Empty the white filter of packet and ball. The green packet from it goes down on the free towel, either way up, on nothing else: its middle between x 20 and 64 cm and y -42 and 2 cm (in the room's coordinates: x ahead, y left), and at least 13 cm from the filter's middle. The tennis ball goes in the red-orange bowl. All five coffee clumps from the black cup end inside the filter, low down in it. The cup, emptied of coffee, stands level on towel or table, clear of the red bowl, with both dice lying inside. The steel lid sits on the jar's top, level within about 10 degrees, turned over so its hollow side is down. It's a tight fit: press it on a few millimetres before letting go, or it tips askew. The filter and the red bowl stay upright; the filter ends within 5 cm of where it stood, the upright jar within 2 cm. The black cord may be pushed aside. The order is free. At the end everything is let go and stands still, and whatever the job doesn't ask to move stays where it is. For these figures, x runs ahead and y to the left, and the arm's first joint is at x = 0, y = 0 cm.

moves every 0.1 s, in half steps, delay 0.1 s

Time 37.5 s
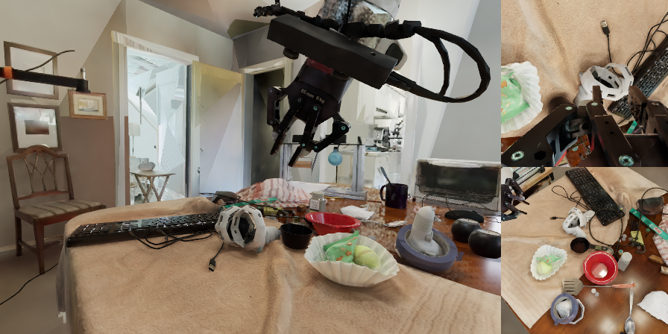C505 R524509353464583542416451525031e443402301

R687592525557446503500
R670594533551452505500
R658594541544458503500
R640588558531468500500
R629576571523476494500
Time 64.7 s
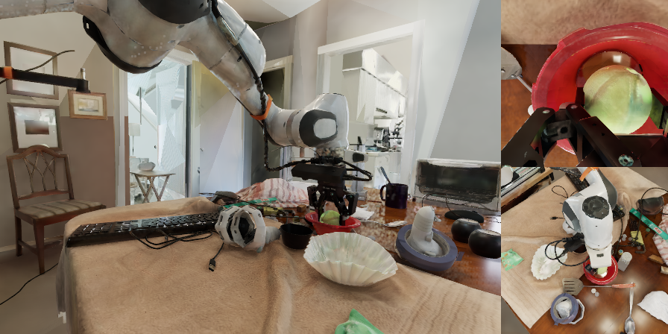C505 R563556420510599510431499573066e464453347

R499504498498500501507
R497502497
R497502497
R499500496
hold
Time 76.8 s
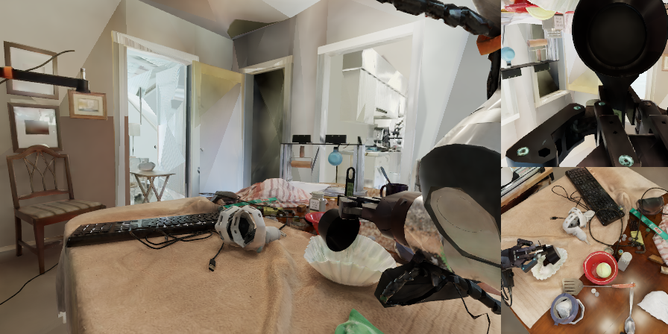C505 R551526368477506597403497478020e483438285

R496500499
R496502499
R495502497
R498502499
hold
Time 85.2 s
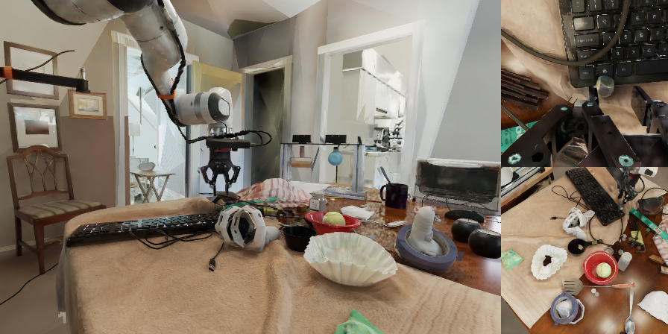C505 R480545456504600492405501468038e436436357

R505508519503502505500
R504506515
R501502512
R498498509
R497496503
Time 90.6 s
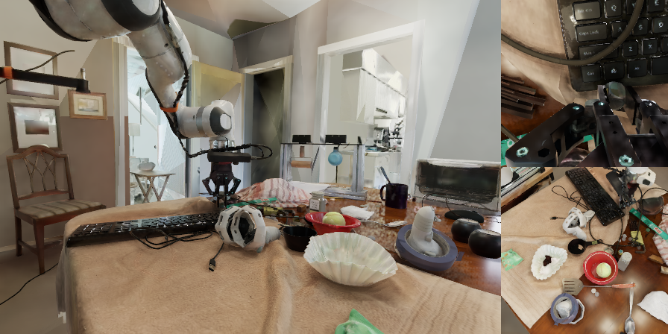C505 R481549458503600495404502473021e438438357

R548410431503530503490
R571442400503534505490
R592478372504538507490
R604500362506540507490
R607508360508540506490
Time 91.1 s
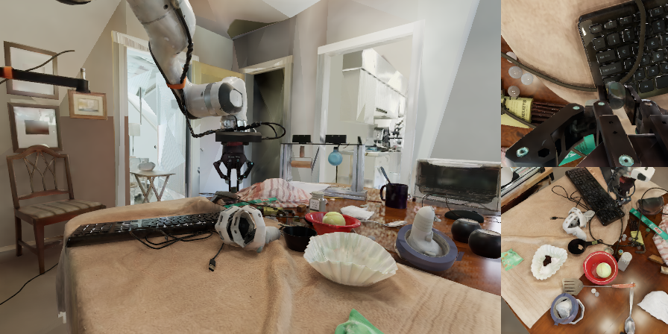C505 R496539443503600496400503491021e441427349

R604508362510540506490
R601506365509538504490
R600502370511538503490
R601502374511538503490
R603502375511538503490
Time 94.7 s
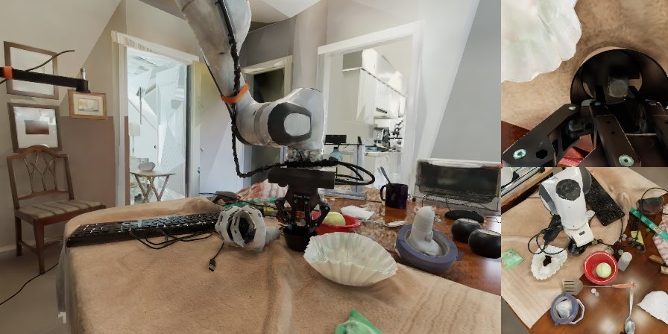C505 R537558398502600505407500537027e458427336

R497498497
R497500497
R497500497
hold
hold
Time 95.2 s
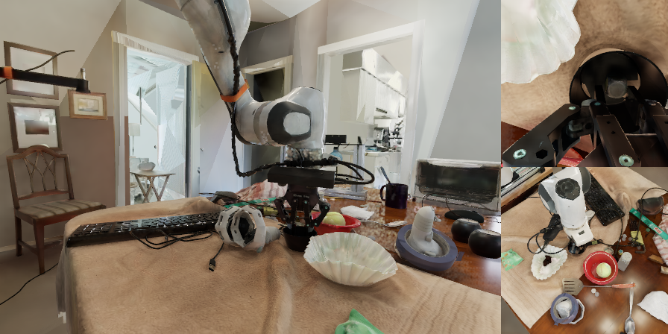C505 R536558398501600505407499537027e458426335

hold
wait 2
R502474501
R502446501
R503416512499502498506
R501394520499502496506
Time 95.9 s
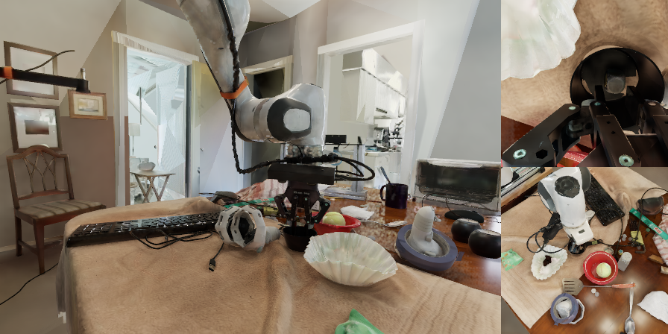C505 R537553399502600506407499537029e457424335

R510416568502508485500
R517448611504514476500
R523484649506518469500
R534508673507520465500
R544524681507522463500
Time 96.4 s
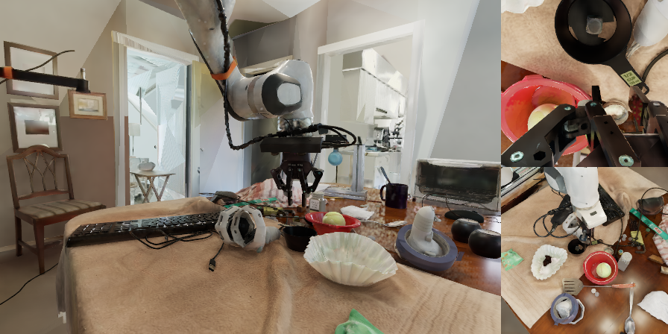C505 R536539420515598511411508545033e451424339

R554534680507522463500
R554548662506516469500
R551560644504510476500
R547552599502506483500
R543540561500504485500
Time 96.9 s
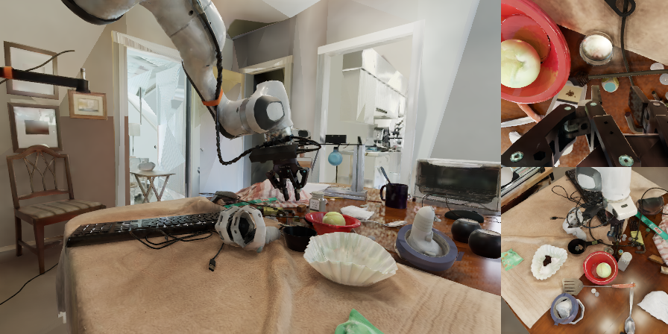C505 R539544442527595514416516552033e449436350

R535524532497504490500
R528512519498502492500
R521506517498502492500
R516508514497502495500
R512510513
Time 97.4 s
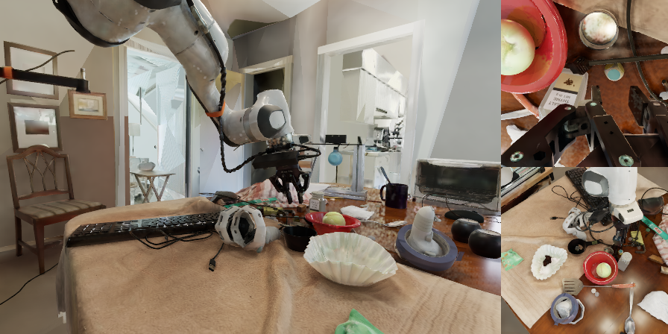C505 R543547445530595513417519553033e450443353

R507506512
R505502511
R502496506
R501494502
R499494498
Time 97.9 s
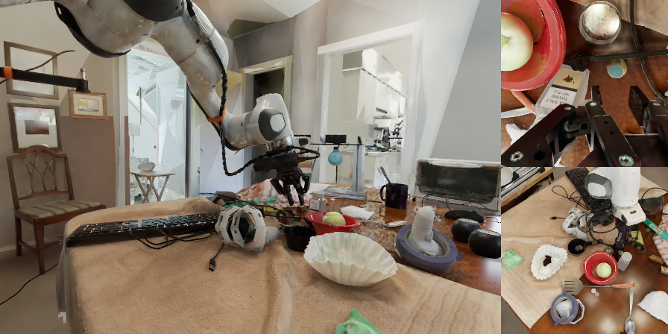C505 R544548447532594512418521553033e451446354

R499496496
R498500494
R497500495
R497500497
R497500497
R497500497
R497500497
R497500497
R497512497
R498526499
R496536501
R500544506
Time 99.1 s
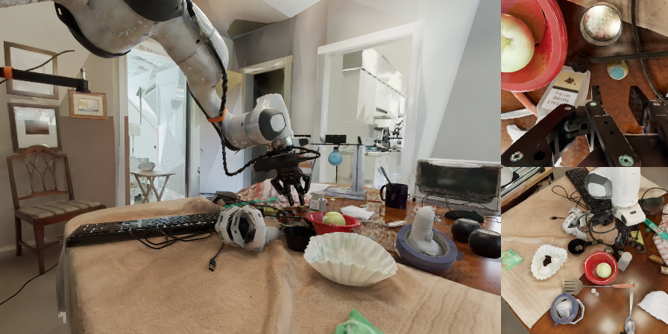C505 R543549446531594511418521553033e451447355

R501546510
R502544514
R505540517506498498500
R508536521505498497500
R508532521505498497500
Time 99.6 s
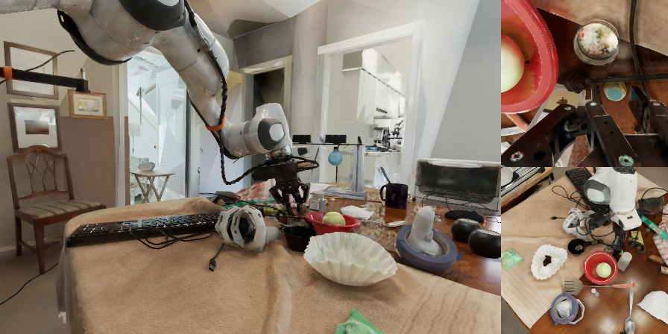C505 R542557444530595509418521552033e451450356

R510532522508498498500
R510524522508500498500
R510516520508500498500
R510510520506500498500
R510506520506500498500
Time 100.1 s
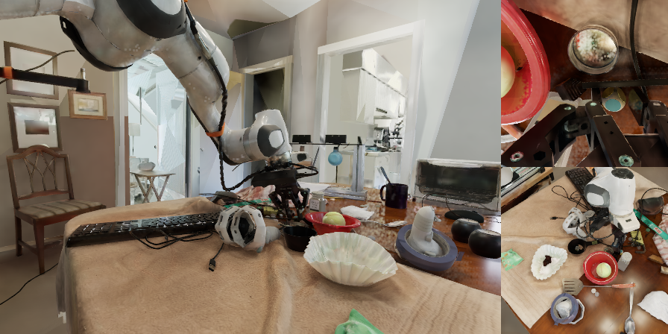C505 R542560445531595510418521553033e452452356

R510506520506498498500
R509506518
R509508516
R505506511
R504504507502500499467
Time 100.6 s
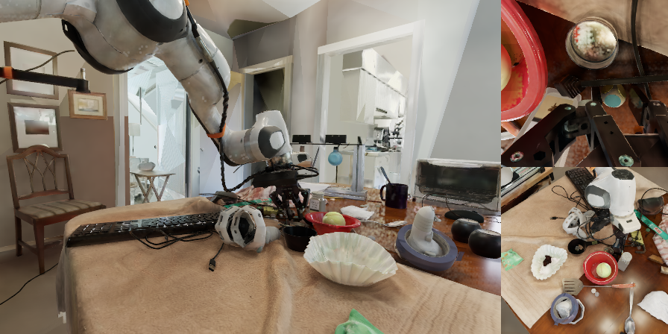C505 R543561447531594512418521553033e452453356

R501500504502500499467
R501498502500500500470
R498498501500500500476
R498498499500500500476
R497498497500500500476
R499498496
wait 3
R497500497
R497500497
R497500497
R497500497
R497498497
R497498497
R498498499
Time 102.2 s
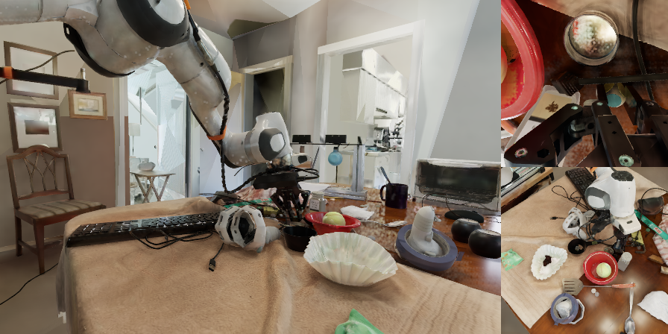C505 R544561447532594513418520553024e453454356

R498498499
R497498497
R498498499
R498498499
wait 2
R501476502
R501456504
R500426500498498501490
R498408492497496503490
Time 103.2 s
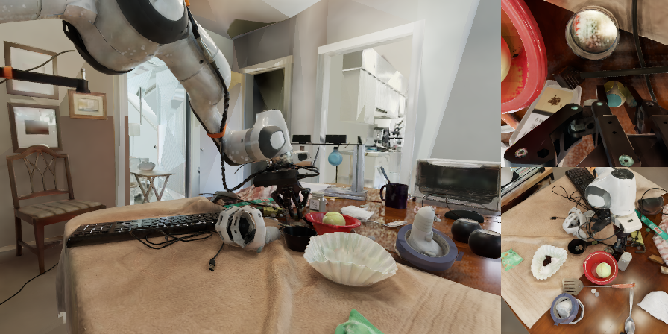C505 R544555449532594514418520553024e452450355

R490396472494488508490
R484392455490480511490
R466420412488470516490
R450450377487462520490
R444482343488458524490
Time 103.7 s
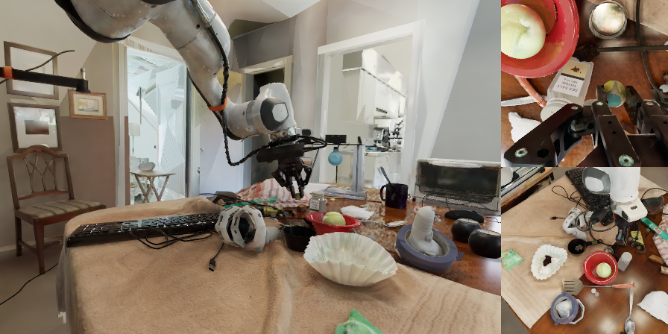C505 R543540441527595513412518543024e452437349

R441498325488456524490
R453504318490458523490
R467506321493460520490
R480510332496464518490
R489514342498466517490
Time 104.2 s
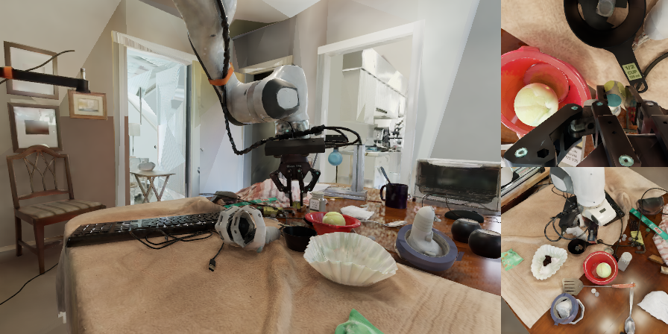C505 R536542405509599509402507518024e454421333

R493532388501474512490
R496550433502482508490
R499560471503490503490
R500568492504494501490
R507564504
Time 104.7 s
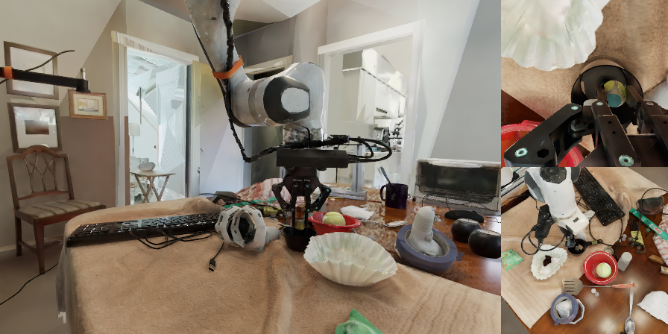C505 R534550391503600507400502509024e456417327

R516562506
R520544507
R523528508
R523514510
R524508512
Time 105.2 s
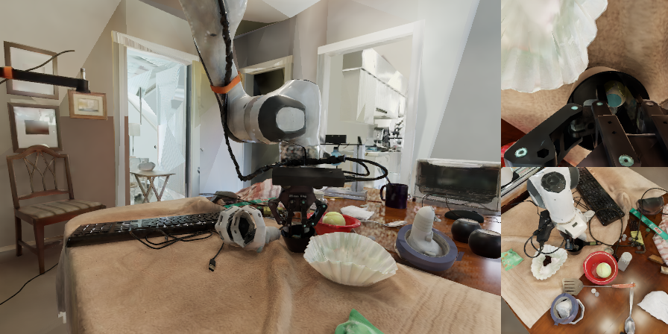C505 R533556391503600508400502508024e458420328

R524506512
R522506511
R519508509502500499514
R513506509502500499506
R506504509500500500506
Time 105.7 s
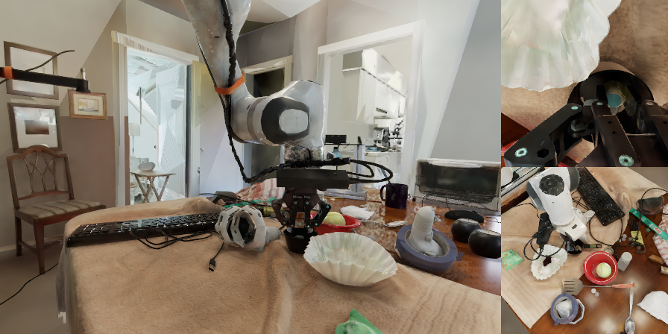C505 R535557392503599510400503508030e459421328

R502502506
hold
hold
R497496497
R497496497
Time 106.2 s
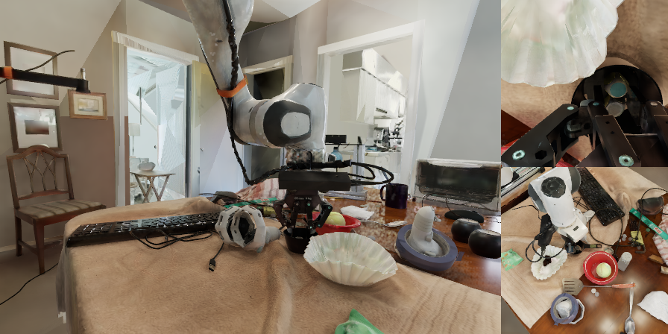C505 R536558392503599510400502508029e460422329

R497498497
R497498497
R497498497
R497498497
R497498497
R497498497
R497498497
R497496497
R497496497
R499496496
R499496498
R499496498
R499496498
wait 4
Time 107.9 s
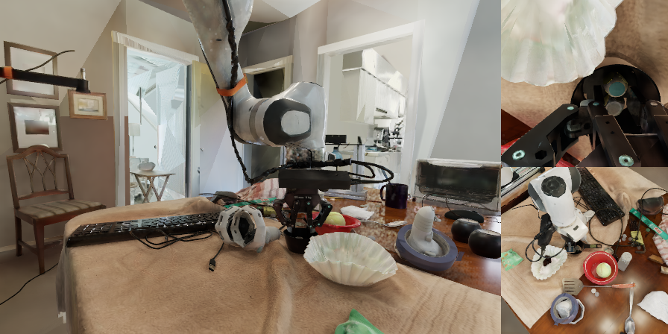C505 R536557392503599510400502508029e459421328

hold
R498476499
R499450498
R499418502501506498494
R496396507503512495494
R490410525508538485500
R482432542515560477500
R476456556519578470500
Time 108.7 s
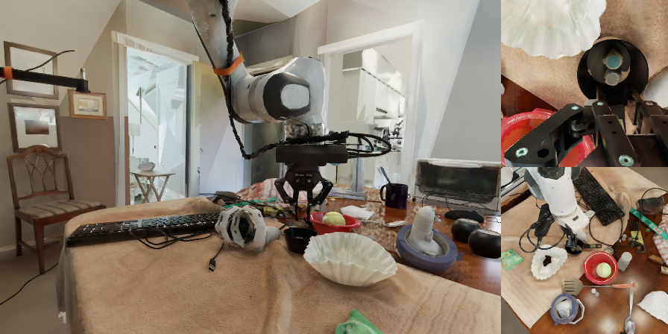C505 R537541396510599512403507524023e452415328

R474472565522586465500
R475478569524590465500
R481478567524588465500
R491482550518564473500
R497488552519564470500
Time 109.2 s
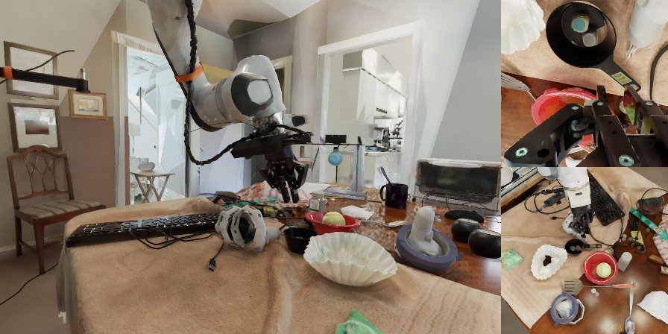C505 R531535408536593511432518572023e436413337

R507494556520570468500
R509502564521580463500
R507510579521584461500
R511518588518584460500
R516526591518584458500
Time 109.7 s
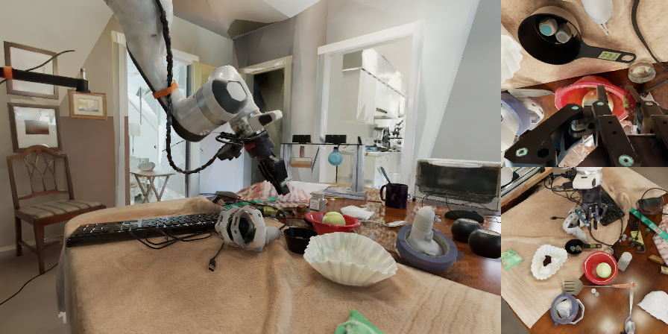C505 R527533417554584497486513598023e417423352

R522534589516582459500
R525542584514578459500
R530556573511564464500
R535566561509550471500
R542582542503530481500
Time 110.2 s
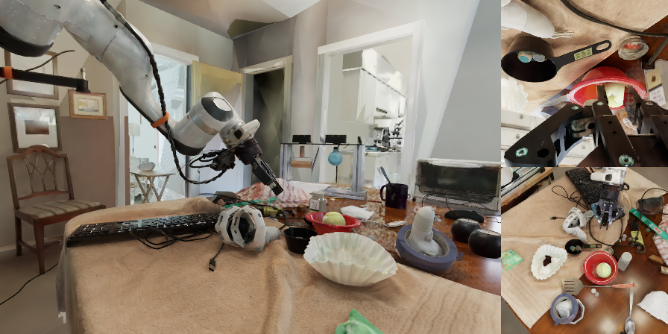C505 R527537428564574477532501595023e407443365

R547594527501516487500
R540578518498506494500
R531560515
R517544516
R507534517
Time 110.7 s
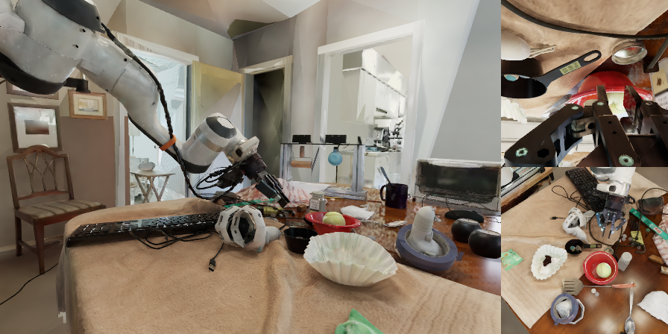C505 R532544428567570473538499593023e409454369

R502530516
R502532514
R503530510
R504526507
R505516503
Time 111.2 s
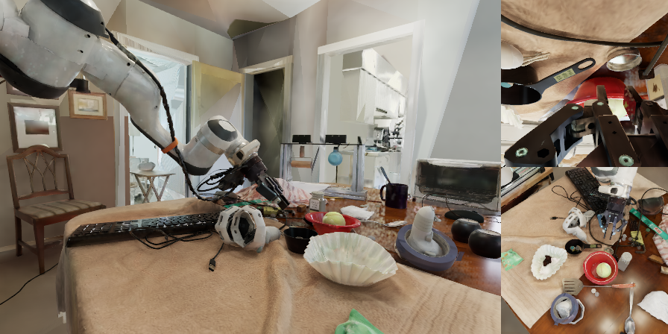C505 R533548430566571474538499593023e411456369

R502506501
hold
R496494501
R496494499
R495494497
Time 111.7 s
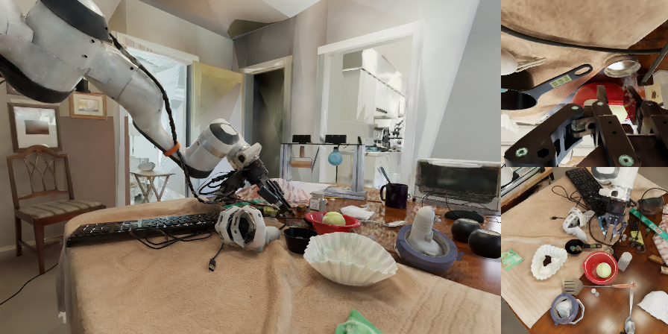C505 R533549431566571474537500593023e412458369

R497496497
R497496495
R497496497
R497496497
R497496497
R501502498500512500494
R506510498500522500494
R513518503502528499495
R525526510503530497500
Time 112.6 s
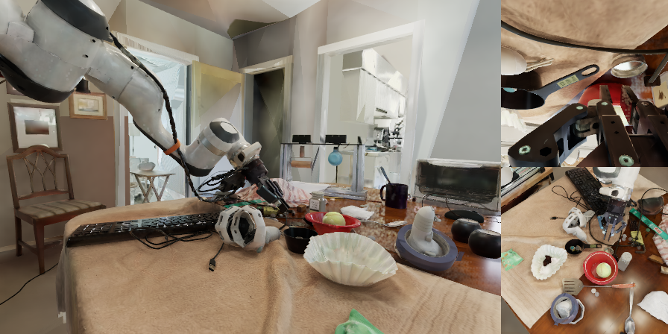C505 R532548429562572468544503590017e414458369

R534538510503522495500
R537548507502514493500
R536554503502508493500
R532554502502506493500
R524542504502504493500
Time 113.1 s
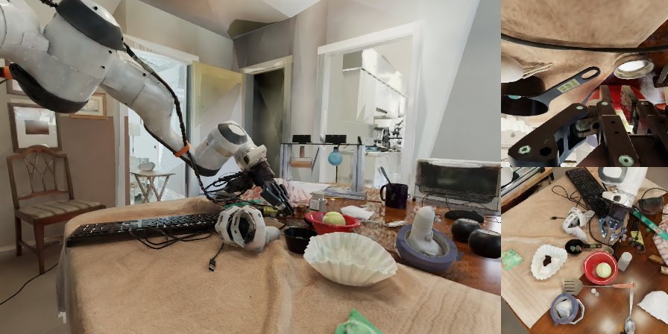C505 R536552428558572463551503586017e420463370

R517530508502502493500
R511522511502502493500
R507518512503502495500
R509516510503502495500
R508518508503504495500
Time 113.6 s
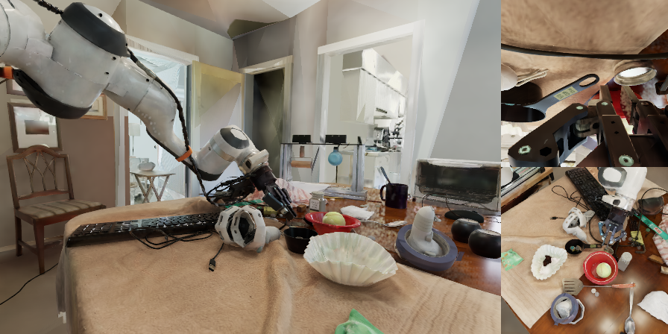C505 R537554428559572463551502586017e421466370

R510518506503502495500
R507514504
R505508503
hold
R501496504
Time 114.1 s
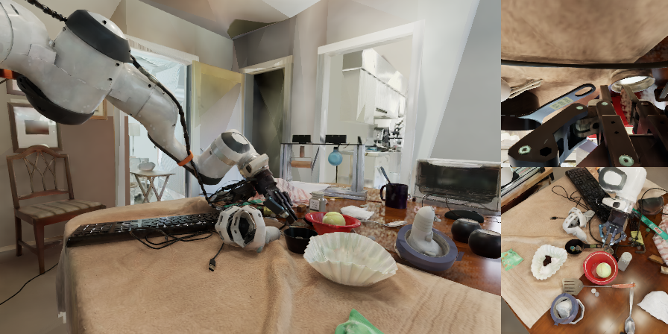C505 R538557429560571463553501585017e423468370

R501494502
R502494499
R501494498
R501494498
R501494498
R499494498
R499494498
R499496496
R499496496
R497498497
R497498497
R497498497
R497500497
